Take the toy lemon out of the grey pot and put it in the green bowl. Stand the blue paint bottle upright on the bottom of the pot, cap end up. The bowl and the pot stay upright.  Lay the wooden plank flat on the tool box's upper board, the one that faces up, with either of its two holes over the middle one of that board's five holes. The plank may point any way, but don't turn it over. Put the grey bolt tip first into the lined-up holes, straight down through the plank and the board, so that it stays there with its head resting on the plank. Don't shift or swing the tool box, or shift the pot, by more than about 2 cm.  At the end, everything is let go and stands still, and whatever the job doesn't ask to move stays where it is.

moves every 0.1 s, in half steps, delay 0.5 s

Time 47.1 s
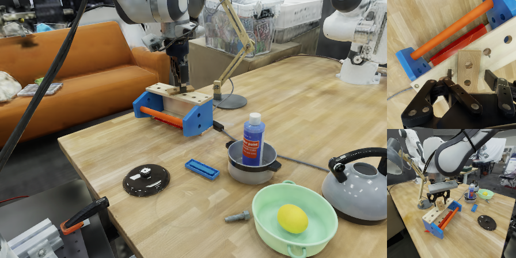C529 R485579464500600500470500595065e452463359

hold
R500488496
R499480494
R505466475
R509456455
R518456413500502500463
R524458378500504502463
R528474344500504504466
R528490326502504504477
R527506318504502504487
R525518316506502503500
R523524318506502501500
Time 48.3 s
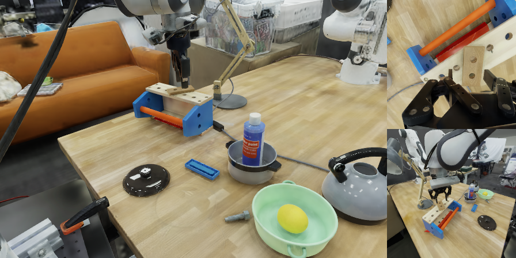C529 R488572457502600499472502596052e451457354

R523526320506504501500
R524528324508504501500
R526526328508504499500
R529526330508502499500
R531524331508502499500
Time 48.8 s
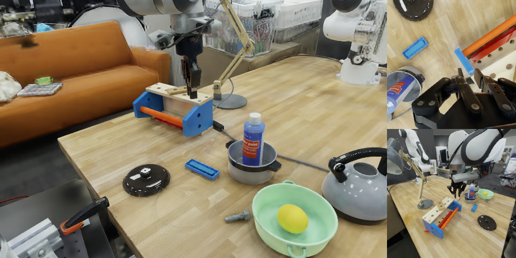C529 R496573426500600497476503597028e449445339

R531524333508502499500
R533524335508502497500
R534524339508504497500
R534524341508504497500
R532530357507502495500
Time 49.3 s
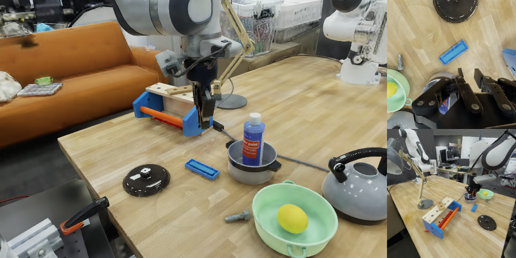C529 R503580393499600496480503598028e446439328

R532536374507502495500
R523542407507500495500
R519546435507500495500
R514544468505498495500
R511542489506498497500
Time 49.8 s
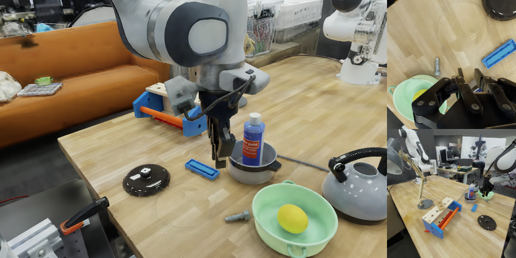C529 R510587362498600497484503599028e446436320

R510530501506498497500
R512518503506498497500
R514510502505498495500
R517506504505498495500
R517504504504498496500
